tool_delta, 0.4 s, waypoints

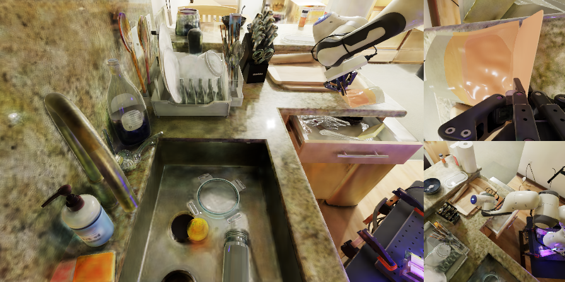R 598 451 818, 57 82 -6, -81 58 8, 4. Camera 494, 1 68 73, 100 -2 0

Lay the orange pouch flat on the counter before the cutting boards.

R500500500500500499543
